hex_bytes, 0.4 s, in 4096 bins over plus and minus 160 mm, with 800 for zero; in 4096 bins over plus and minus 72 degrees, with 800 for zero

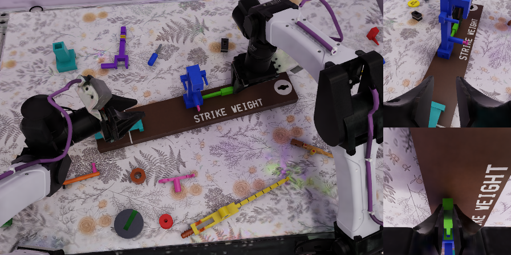R 111 772 470, 0 100 0, 27 0 -96, 12. L -127 668 357, 83 11 55, 55 -1 -83, 28. Camera 813, -1 91 42, 100 1 0

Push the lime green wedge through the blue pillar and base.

7D88027F6800800800FFF800800800800800800AAE
